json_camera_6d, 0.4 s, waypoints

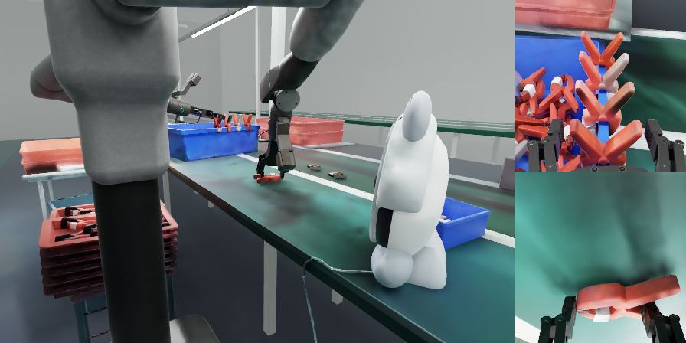R 44 11 928, -9 79 60, -98 5 -21, 55. L -162 -223 1266, 75 10 65, 63 17 -75, 71. Camera 242, 0 -97 -23
{"right": {"position": [0.044, 0.011, 0.928], "rotation": [0.200, 0.608, -0.768, -0.975, 0.049, -0.215], "gripper": 0.055}, "left": {"position": [-0.162, -0.223, 1.266], "rotation": [0.186, -0.980, -0.064, 0.634, 0.170, -0.755], "gripper": 0.071}}

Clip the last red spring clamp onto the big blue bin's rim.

{"right": {"position": [0.045, -0.029, 0.920], "rotation": [0.201, 0.612, -0.765, -0.975, 0.052, -0.215], "gripper": 0.015}, "left": {"position": [-0.162, -0.223, 1.266], "rotation": [0.186, -0.980, -0.063, 0.634, 0.169, -0.755], "gripper": 0.072}}
